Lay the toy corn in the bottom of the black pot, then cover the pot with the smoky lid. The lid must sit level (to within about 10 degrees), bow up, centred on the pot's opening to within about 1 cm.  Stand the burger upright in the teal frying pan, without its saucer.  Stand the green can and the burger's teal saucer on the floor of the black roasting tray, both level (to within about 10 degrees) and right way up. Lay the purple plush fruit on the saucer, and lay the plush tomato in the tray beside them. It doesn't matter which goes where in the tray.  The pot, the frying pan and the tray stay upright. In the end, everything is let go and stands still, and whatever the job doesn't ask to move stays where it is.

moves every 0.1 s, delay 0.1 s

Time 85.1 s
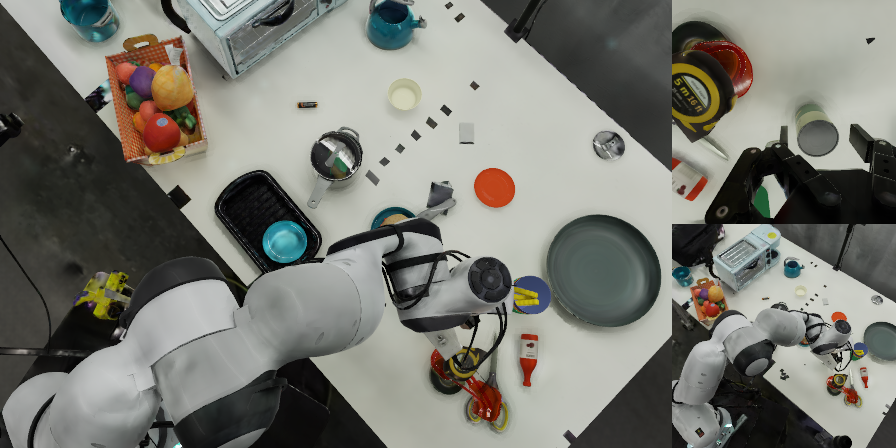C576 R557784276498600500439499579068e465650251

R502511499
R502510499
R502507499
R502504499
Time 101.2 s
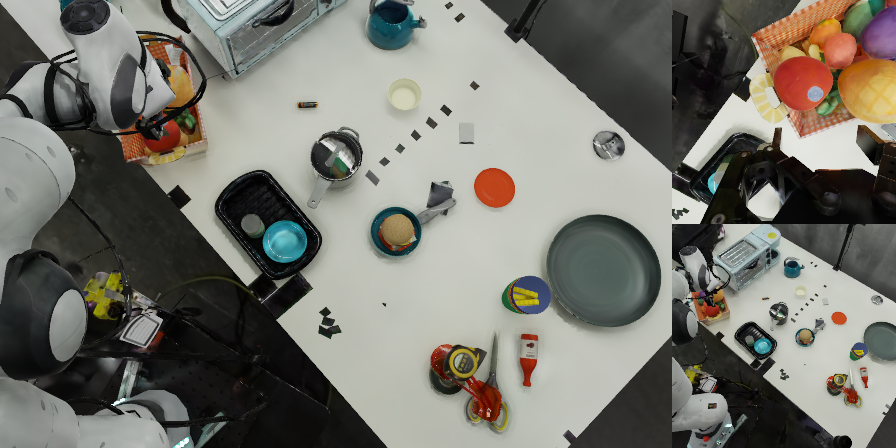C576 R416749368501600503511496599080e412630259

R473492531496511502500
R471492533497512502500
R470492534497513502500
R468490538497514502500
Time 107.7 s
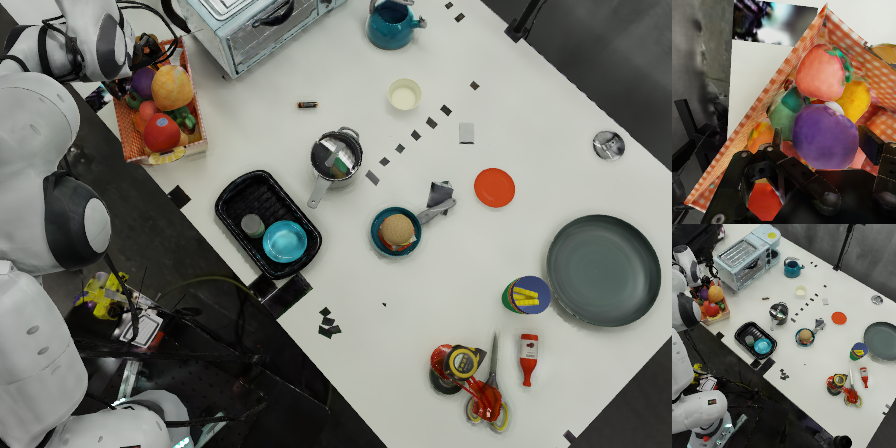C576 R394773397500600500558500582080e403661287

hold
hold
hold
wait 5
R500501502500500500460
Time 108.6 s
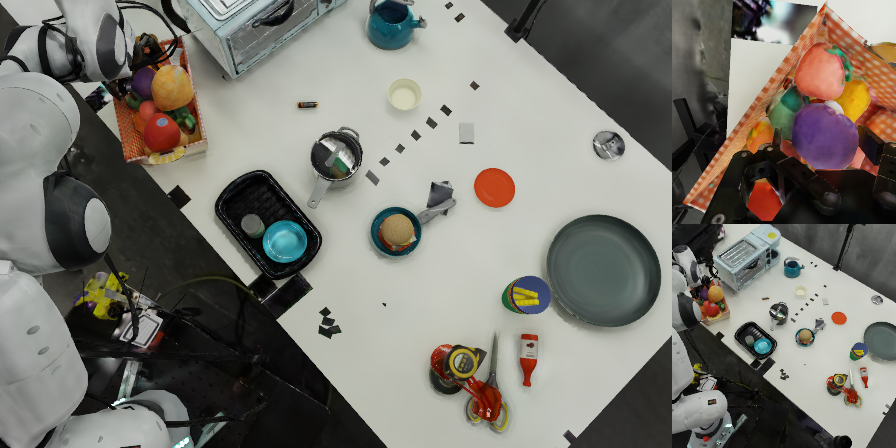C576 R395773397500600500558500582080e403661287

R500501502500500500460
R500501502500500500460
R500501501500500500460
R500501501499500500460
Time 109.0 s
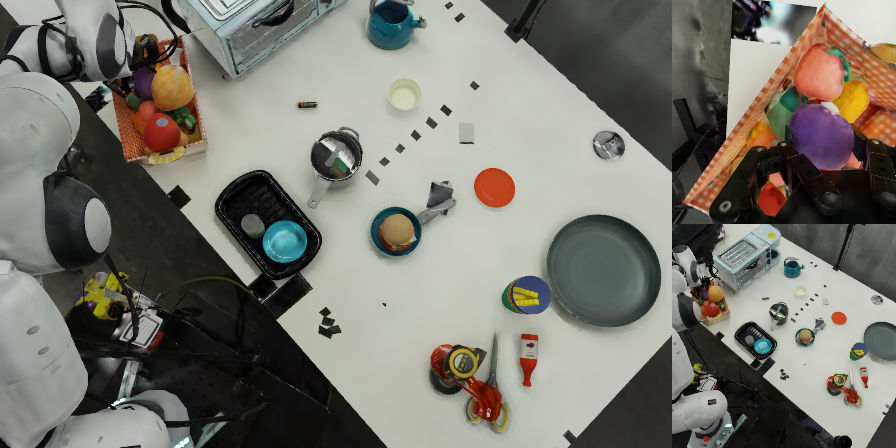C576 R395773398500600501558499582056e403661287

R500502501499500500460
R500501500499500500460
R500501499499500500460
hold
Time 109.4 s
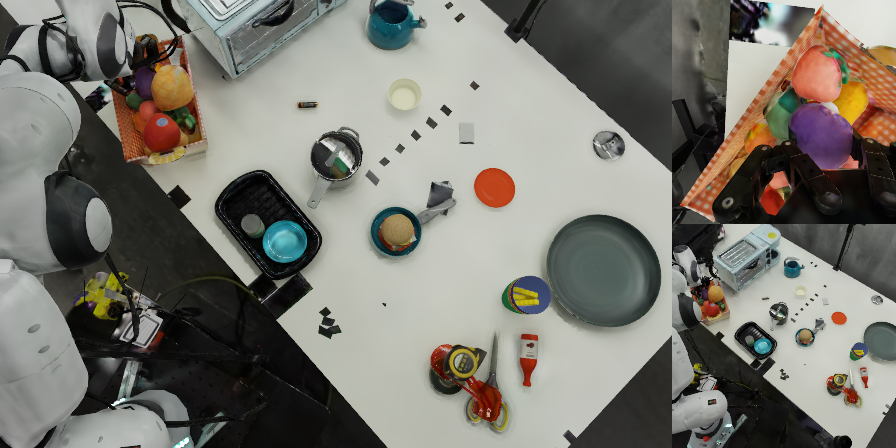C576 R395774398500600501558499582052e403662288

R500499498
R500499498
hold
R500483499
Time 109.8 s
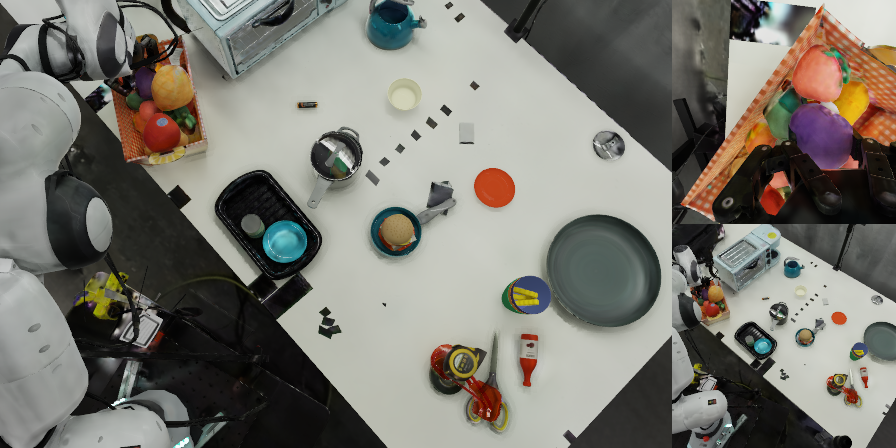C576 R395774398500600500558500582052e403662288

R500467499
R500445499
R501428497
R503418493500496500490
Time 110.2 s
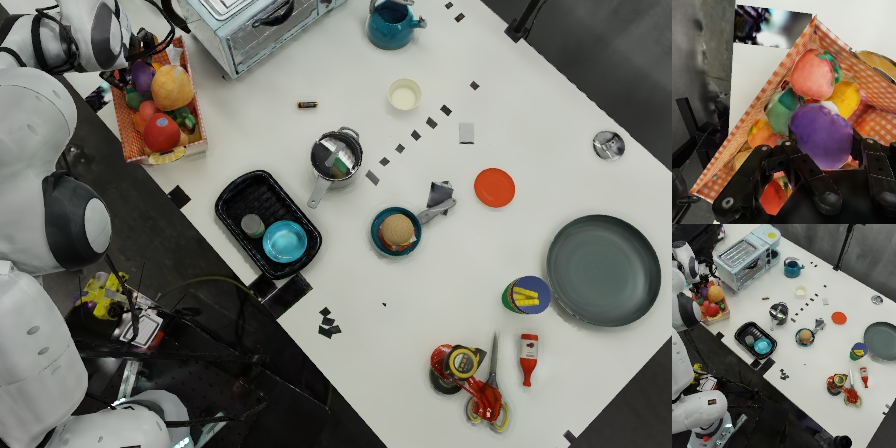C576 R394766399500600500558500582052e403660286

R505414490500493500490
R516425477500491500490
R526437465500489500490
R533463456500489501490
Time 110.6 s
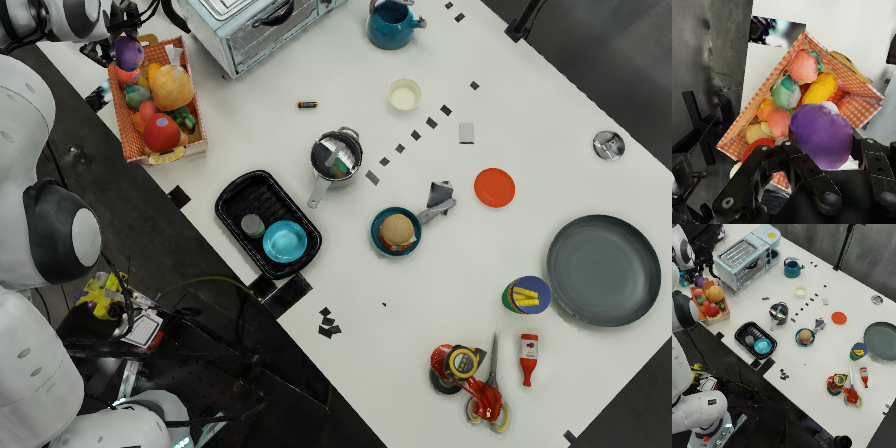C576 R397740398501600501553499585052e405649280

R535485449499490501490
R534499446499490501490
R523504457501492501490
R522506458502492500490
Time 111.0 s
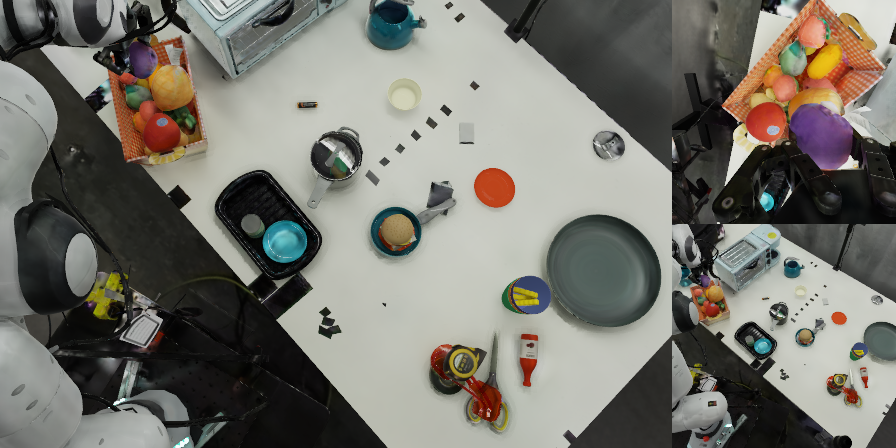C576 R407736388500600498547502588052e408641273

R523506457502492500490
R527507454503492500490
R522504461503493501490
R525504460503493501490
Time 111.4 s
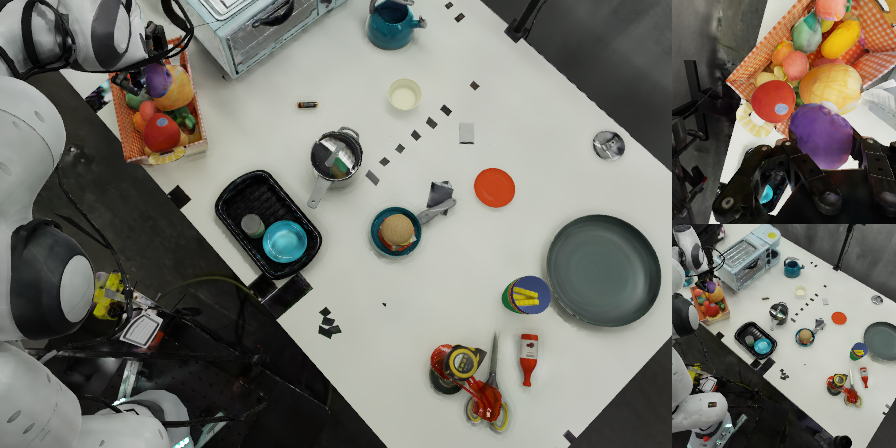C576 R414738379500600497542502591052e411635267

R526504458503493501490
R529506455503492500490
R523505462503493500490
R524505460503493500490
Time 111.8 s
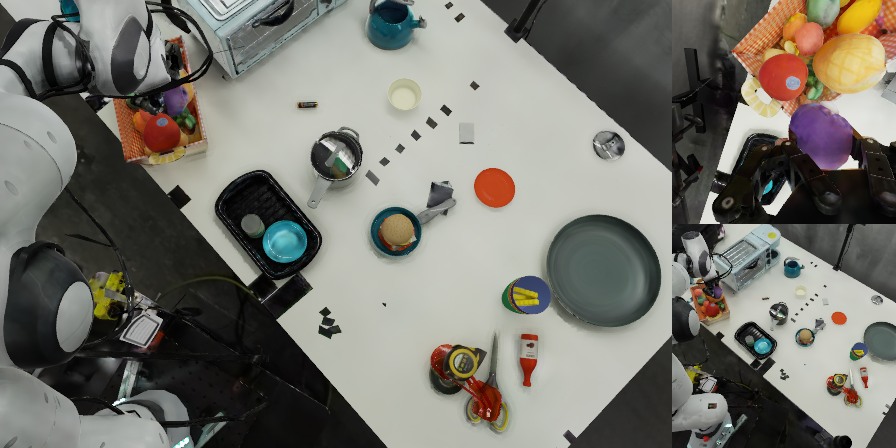C576 R422740370500600497537503593052e413631261

R525505459503493500490
R529506455503492500490
R524504462503493500490
R524504461503493501490
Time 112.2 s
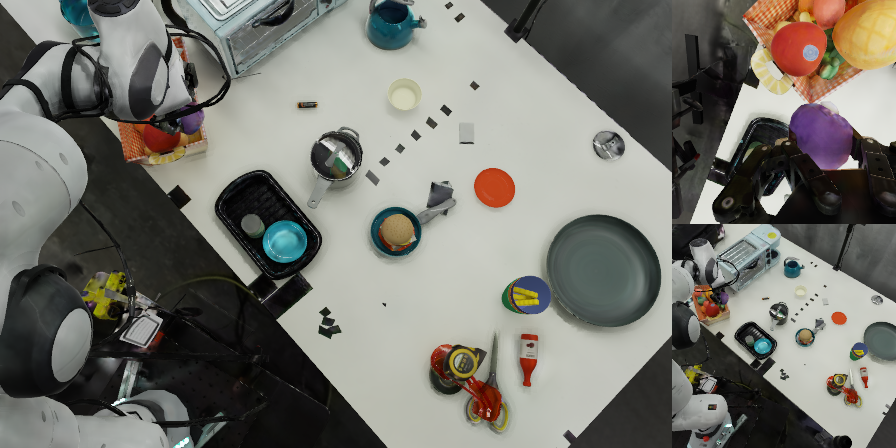C576 R431743360500600497532503595052e415628255

R525505459504493501490
R528507456504492501490
R523505462504494500490
R523505461503493500490
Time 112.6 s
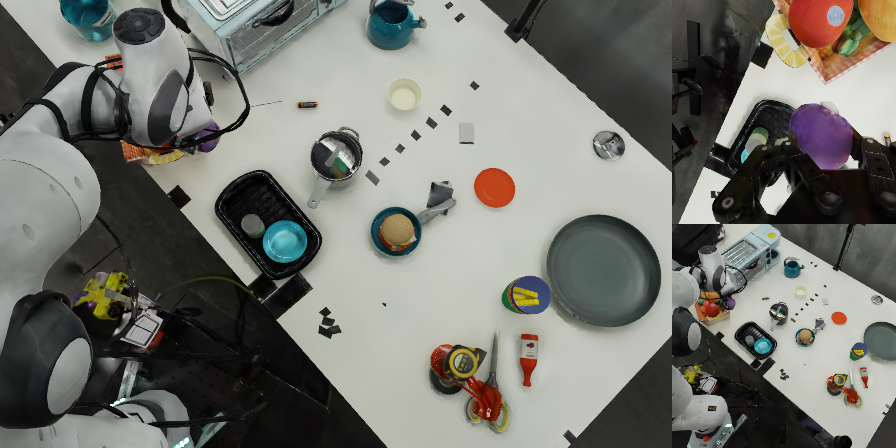C576 R438745353500600497527503596052e417625250

R523505460503493500490
R527507456503492500490
R522505463504493500490
R523505461504493500490
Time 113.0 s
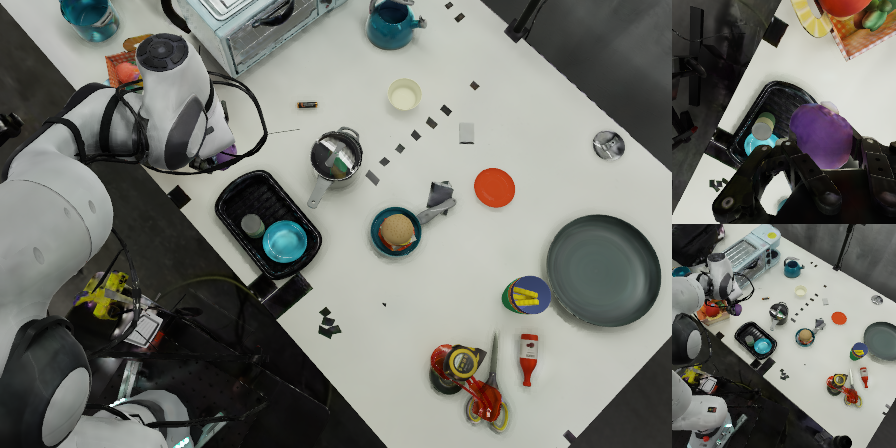C576 R446747344500600497522503597052e418623246

R523506460504493500490
R526507456503492500490
R521505463503494500490
R522506463503493500490
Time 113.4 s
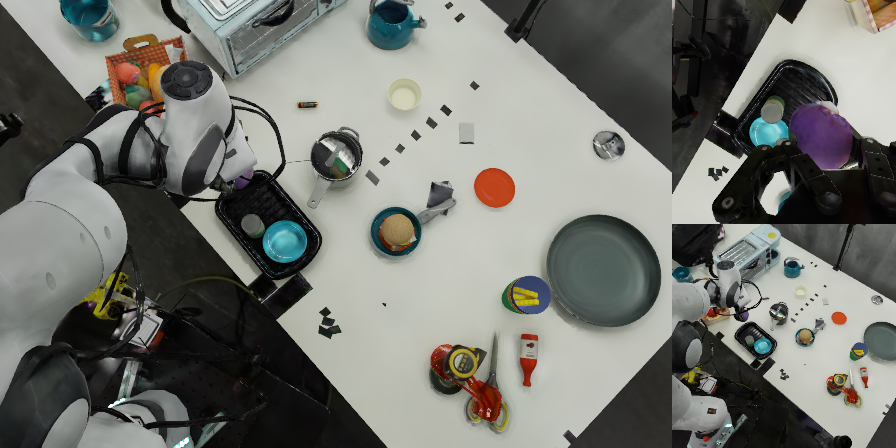C576 R454749335500600497517503598052e419622241

R524507464504493500490
R528508461504492500490
R522507466504493500490
R522512467503493500490
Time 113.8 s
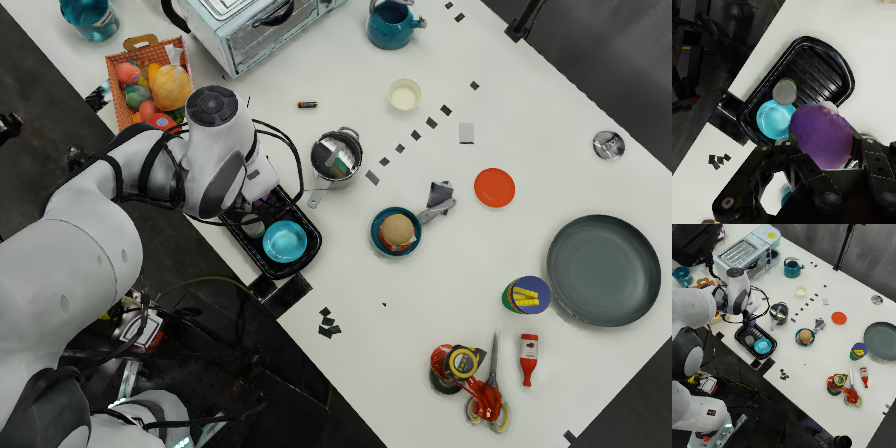C576 R462751327500600497512503599052e421621238

R521517468503493500490
R524523466503492500490
R518520472503493500490
R514529477503494500490
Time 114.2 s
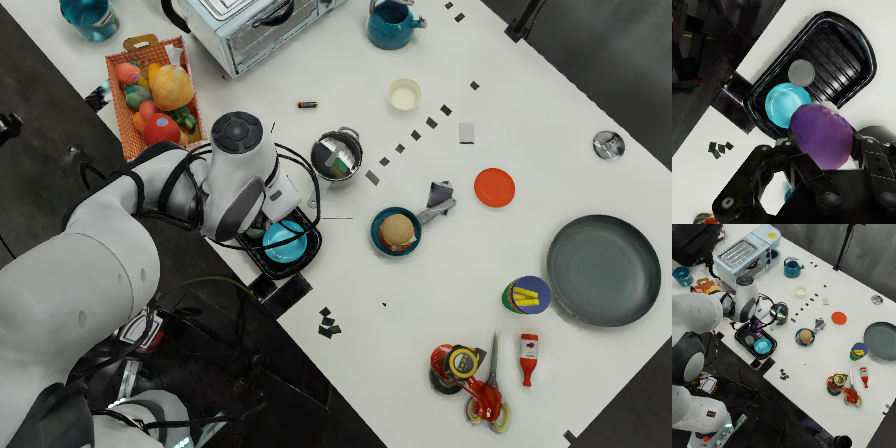C576 R470755319500600497506503600052e422621237

R509538482503493500490
R507547483503493500490
R504540486503495501490
R503542490502496501490
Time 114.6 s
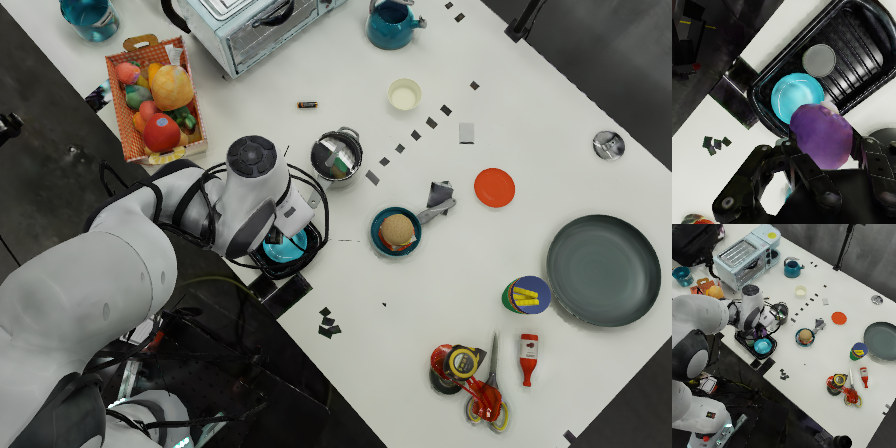C576 R473764315500600498500502600052e424623241

R501542493503496500490
R500542495503496500490
R499533495503497500490
R498529493
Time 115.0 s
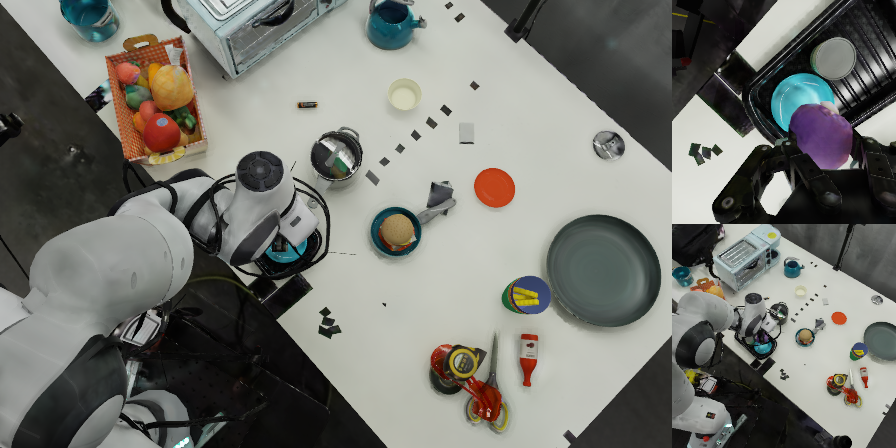C576 R474777314500600498496502600052e427627250

R498524493
R498521493
R499519493
R499516492
